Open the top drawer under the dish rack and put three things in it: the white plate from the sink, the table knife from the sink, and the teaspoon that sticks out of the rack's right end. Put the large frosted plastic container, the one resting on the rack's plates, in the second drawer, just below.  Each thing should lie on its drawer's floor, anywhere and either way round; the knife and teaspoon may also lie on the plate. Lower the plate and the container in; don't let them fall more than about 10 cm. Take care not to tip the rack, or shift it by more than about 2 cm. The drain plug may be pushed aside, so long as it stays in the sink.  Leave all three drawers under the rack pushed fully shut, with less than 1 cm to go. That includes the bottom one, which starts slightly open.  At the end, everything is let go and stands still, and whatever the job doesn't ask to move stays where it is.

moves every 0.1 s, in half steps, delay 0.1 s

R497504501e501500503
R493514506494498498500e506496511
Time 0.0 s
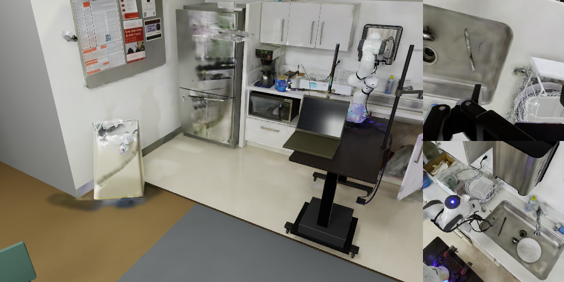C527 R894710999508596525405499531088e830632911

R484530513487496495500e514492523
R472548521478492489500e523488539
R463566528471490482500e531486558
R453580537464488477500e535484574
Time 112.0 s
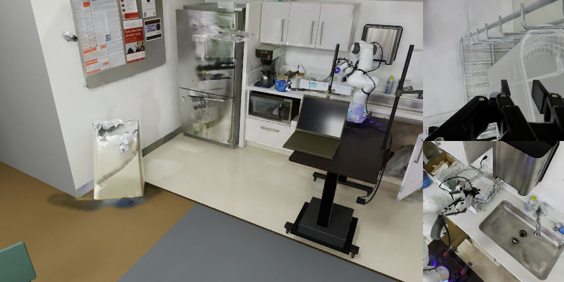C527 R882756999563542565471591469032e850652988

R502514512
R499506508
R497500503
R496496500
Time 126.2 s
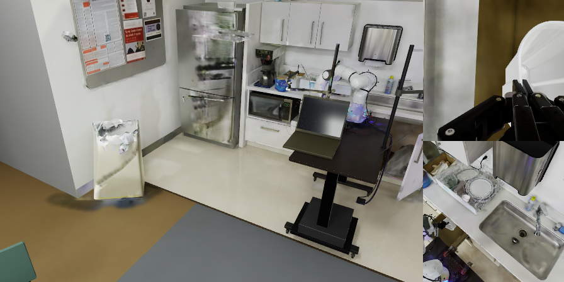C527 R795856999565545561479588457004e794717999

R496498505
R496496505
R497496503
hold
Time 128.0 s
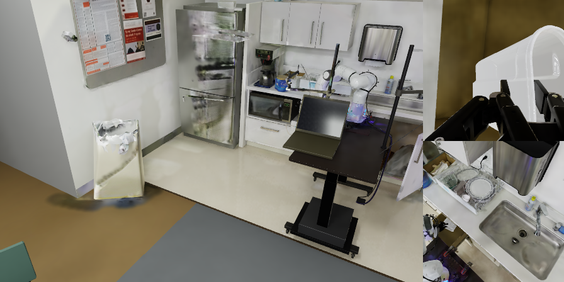C527 R789865999558560555476577441032e796717999

R430416401492496514500
R421390395503490519500
R422380398515488521500
R425378401522486522500
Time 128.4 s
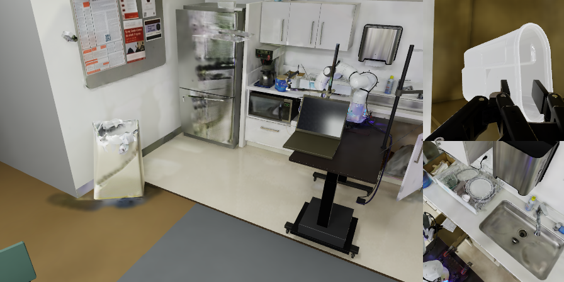C527 R777858999552567554471573438032e795708999

R438396408519488516500
R449412417517490511500
R456432422514492508500
R459446425511494504500
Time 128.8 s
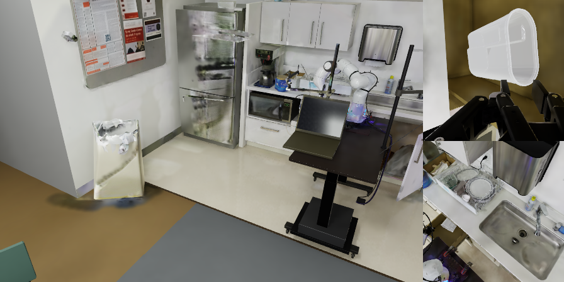C527 R765846999542566562467575442032e790696997

R457460425507496503500
R456470422506498500500
R457474418
R459478415
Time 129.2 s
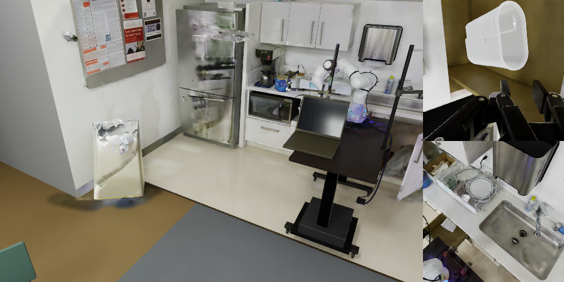C527 R756842999537565566466576444032e786693993

R460486413
R460496413500504496500
R467522422500506496500
R471546432500506496500
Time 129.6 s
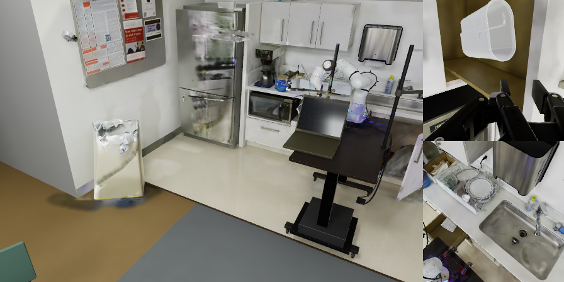C527 R749840999536565567467576444032e781694988

R484574455500508496500
R493592469500508494500
R501604486500510494500
R506608496500508494500
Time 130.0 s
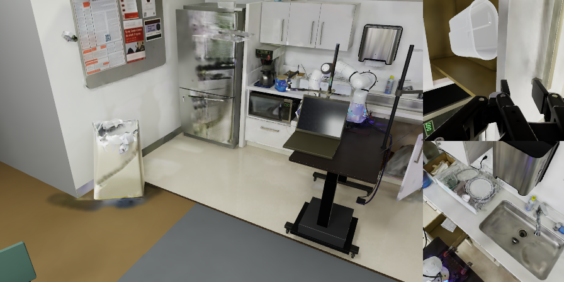C527 R745848999536565566467576444032e776701985

R515588517501506496500
R521568534
R520542540
R517524539
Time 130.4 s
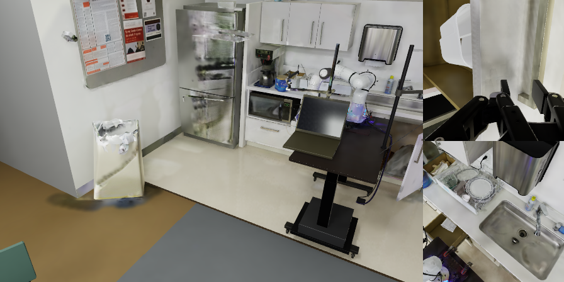C527 R748860999539564566467577445032e775711985

R516514536
R518510535
R530508553
R543506571
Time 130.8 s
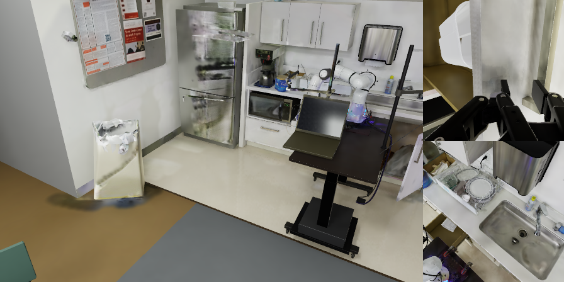C527 R750861999539564566467577445032e776713986

R554504586
R562502598
R567498602
R567496602
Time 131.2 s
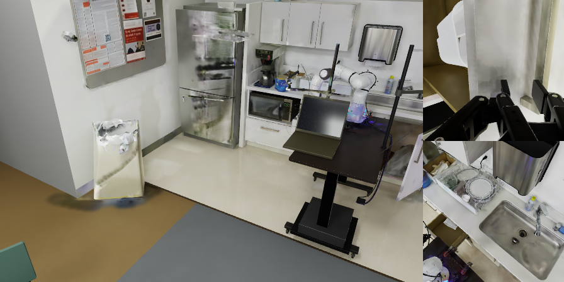C527 R755863999538564567465577446032e780713990

R566494598495500496500
R563494594495500496500
R561494589495498496500
R559494588495498496500
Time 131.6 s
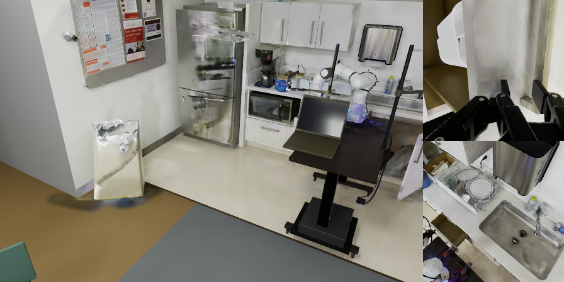C527 R763863999539564566465577446032e785711995

R559494588495498496500
R559494588
R561494591
R562496592
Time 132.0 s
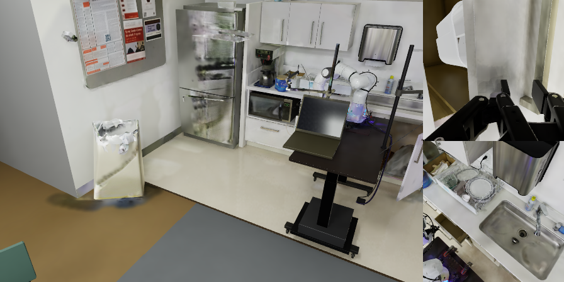C527 R770863999538565566465576446032e790711999

R563496594
R563496594
R562496592
R556496585
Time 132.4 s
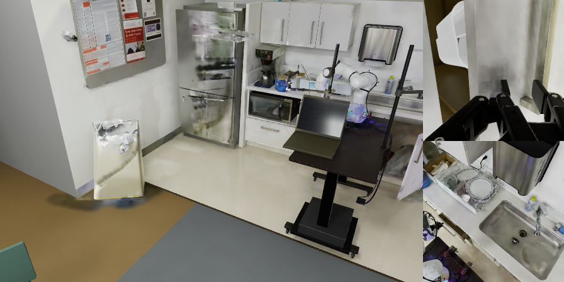C527 R777862999538565566465576445032e795711999

R547498571
R538500561
R530504549
R523506539
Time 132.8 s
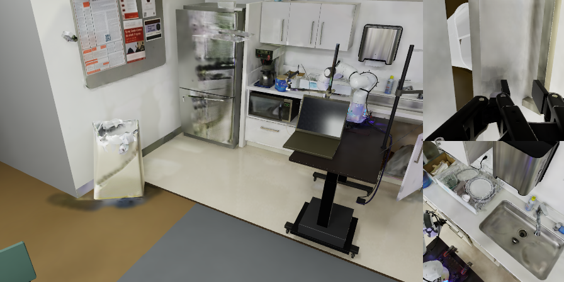C527 R784861999539564566465577446032e800711999

R519508533
R516510526
R514510525
R515510527
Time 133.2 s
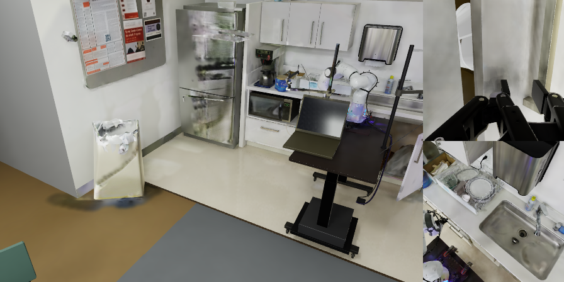C527 R786861999539564566466577446032e801711999

R517510528
R518510531
R518510531
R515510527
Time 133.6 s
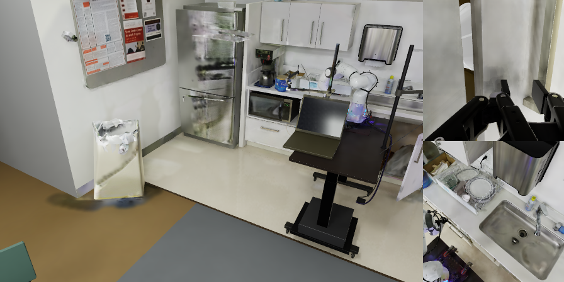C527 R787861999539564566466576446032e802712999

R513510522
R510510517
R507510514
R507510514
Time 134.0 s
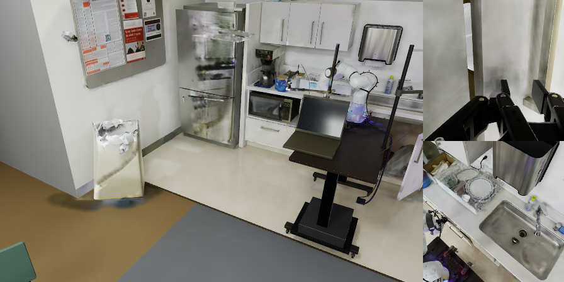C527 R788861999539564566466577446032e803712999

R507510514
R506510511
R507508509
R504506506
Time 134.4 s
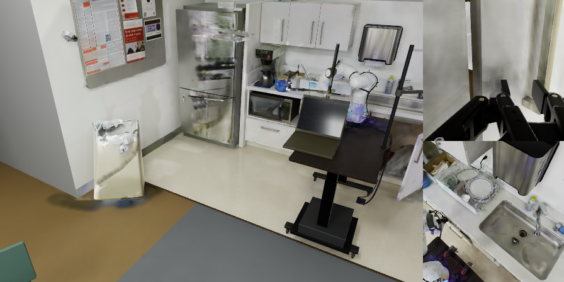C527 R788862999539565566467576445032e803713999

R503502503
R505500504
R505498504
R505498504
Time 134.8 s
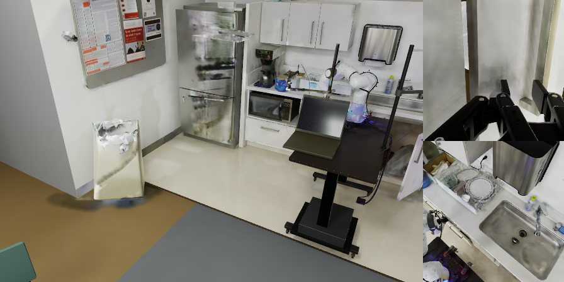C527 R788862999539565565467576444032e804713999

R505498504
R505498504
R505498504
R505498504
R505498504
R505498504
R488494480
R472492457
R458498434501504503500
R445502411501506507500
R456526416500514522500
R473546429500522532500
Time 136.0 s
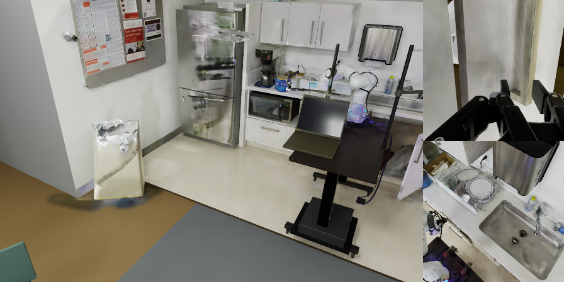C527 R784863999538567564464575444032e803714999

R491562447499528540500
R499576461496530548500
R499582470494530552500
R497586475494532553500
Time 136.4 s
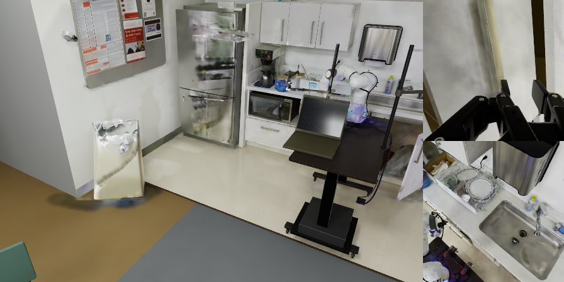C527 R783871999532573561446567449032e806718999

R496588473494532553500
R492588471496534554500
R499588461497536551500
R505586455496538548500
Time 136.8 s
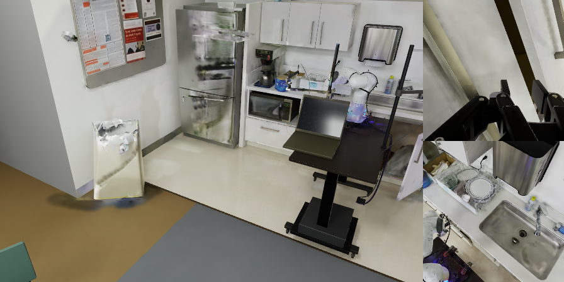C527 R787883999522580555425550458032e815726999

R518578445496538542500
R528568440497538535500e522542494
R537552435498536527500e513524494
R540540432498534521500
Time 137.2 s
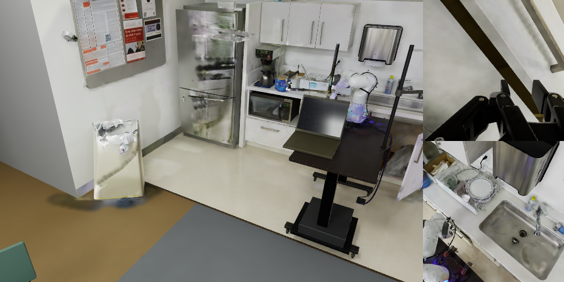C527 R794894999517584551411535472032e822734999

R543532431498534516500
R549526427497532514500
R556524424497534512500
R562522421497534512500
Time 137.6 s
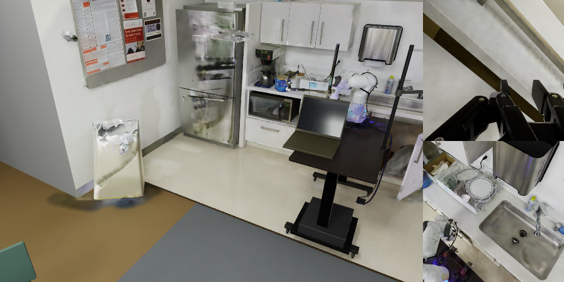C527 R803900999519585548405529487032e826738999

R564520420498534510500
R566518421498534510500e514492503
R566518421499534508500e512494503
R564516422499532508500
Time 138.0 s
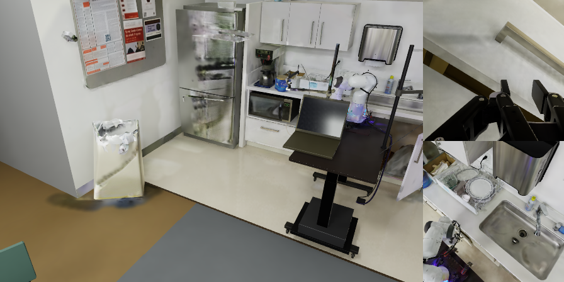C527 R815905999523587544403525502032e831740999

R561516429501532509500
R561514434501532509500
R557512443499530508500
R552510452500526506500
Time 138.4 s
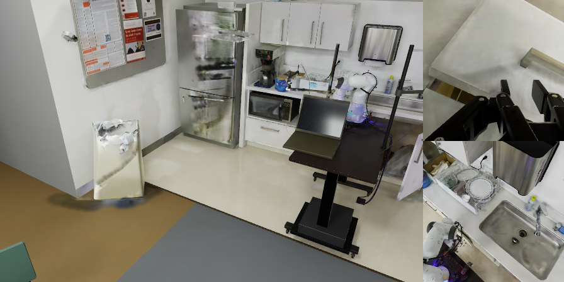C527 R826909999526587541404521515032e835741999

R543506461500524506500
R537504467499522504500
R530500473499520502500
R527500481500518500500
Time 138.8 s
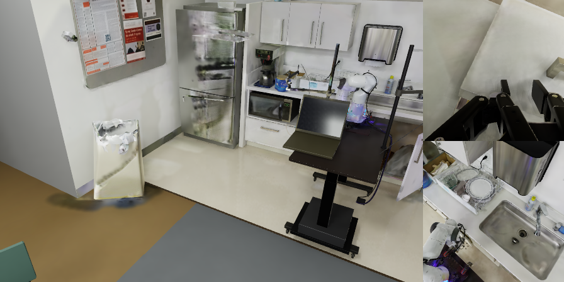C527 R835911999529588538405520525032e841743999

R530498488501520498500
R535496494501522498500
R540496501500522496500
R544494509500522494500
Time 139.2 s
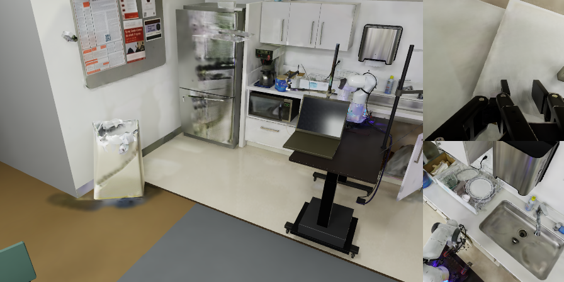C527 R838911999530588536407520531032e843743999

R546494514500522494500
R547494517500520494500
R536494512500516494500
R533494509499514493500
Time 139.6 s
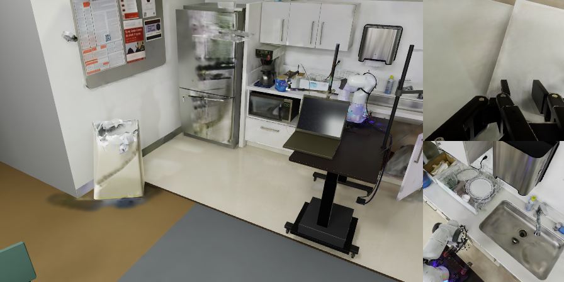C527 R843911999534588534410520538032e844743999

R530496506498514495500
R525496503498514495500
R517498500498510495500
R517498500498510495500
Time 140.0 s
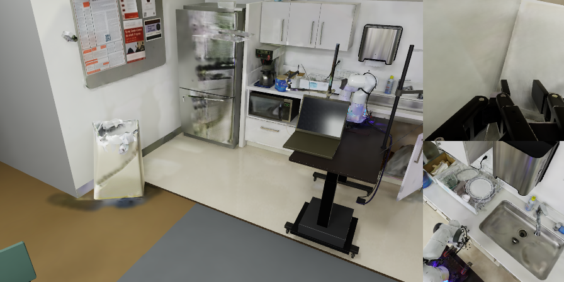C527 R847911999537587533412521543032e846744999

R517498500498510495500
R520496499498510495500
R521496502498510495500
R517496500497510497500e486496503
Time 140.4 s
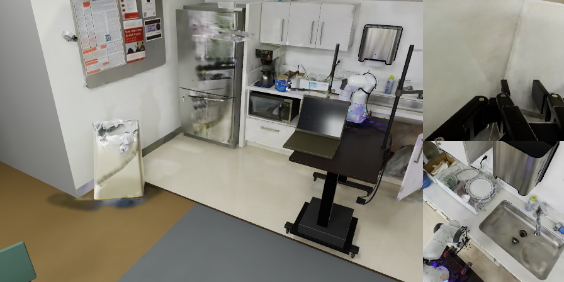C527 R849911999539587531414522545032e846744999

R513496499497508497500e484496502
R508496501497506497500
R504494501
R501494503
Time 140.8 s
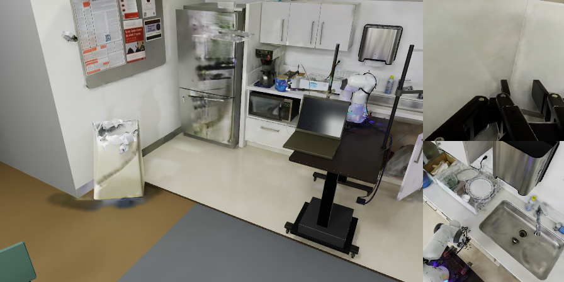C527 R851911999539587529415523547032e847744999

R501494503
R500494504
R500494504
R500494504
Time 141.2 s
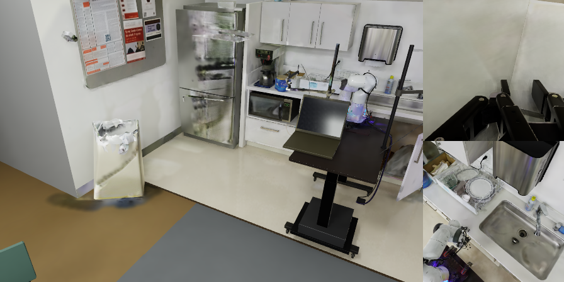C527 R851911999541587528416524548032e845744999

R500494504
R500494504
R500494504
R500494504
R468470500502500501540
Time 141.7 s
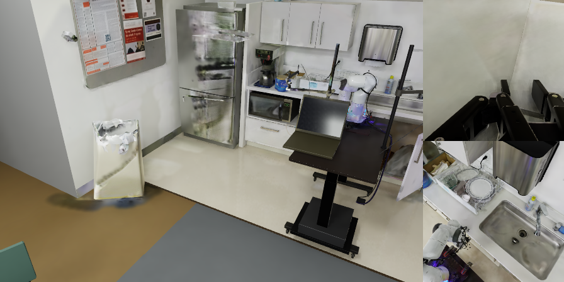C527 R851911999541587528416525548032e844744999

R437444496502500501540
R407422491502500501540
R388406479501500498540
R410424466499500497534
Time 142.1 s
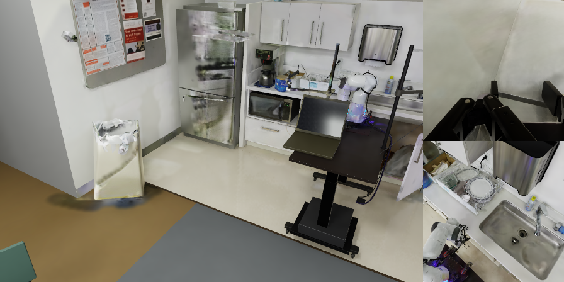C527 R845906999540587530415523548059e842740999

R443450454497502497525
R478474448496502499516
R497490449496504500506
R502498451496504500500
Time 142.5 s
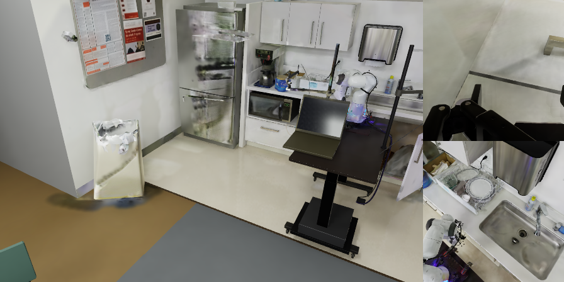C527 R835898999541586531415523547088e836732999

R498498456
R495498464
R492498477
R492496493
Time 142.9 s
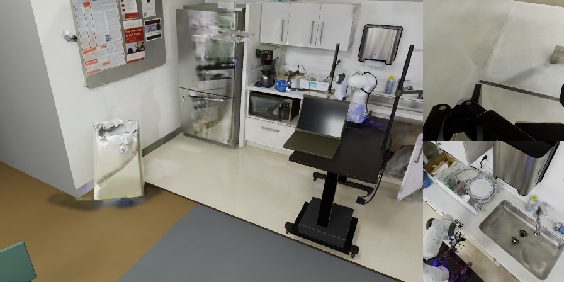C527 R836898999542586529416525548088e836731999

R495498502
R498500506
R500502504
R499504502
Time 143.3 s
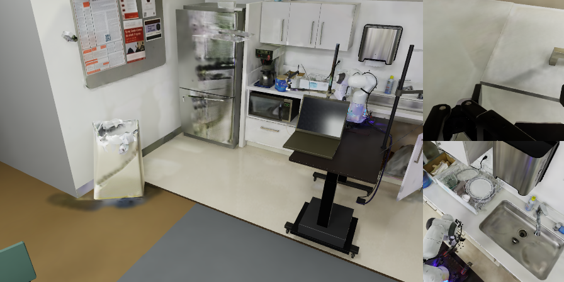C527 R835897999541586529416524548088e837730999

hold
R497504501
R498504499
hold
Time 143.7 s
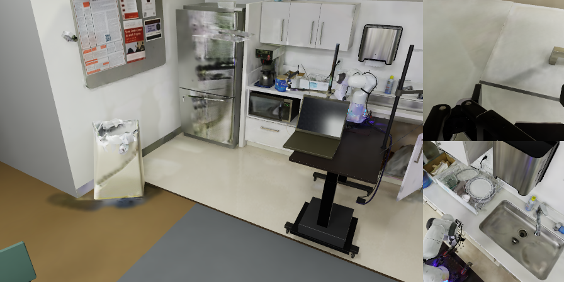C527 R835897999541586529416524548088e837730999

hold
hold
hold
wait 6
R500500504
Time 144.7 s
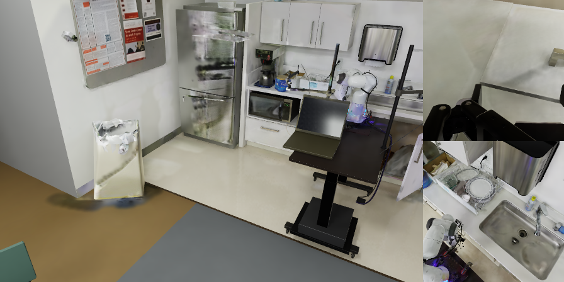C527 R835898999541587529416524548088e837731999

R500500504
R500502504
R499502504
hold
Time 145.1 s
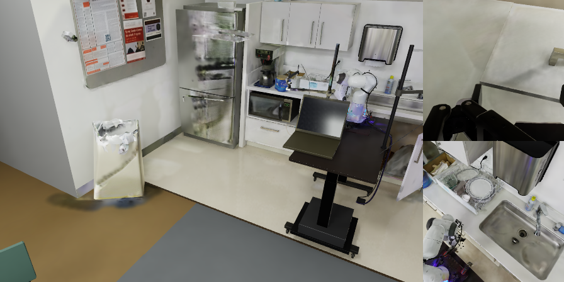C527 R835898999541586529416524548088e837731999

done
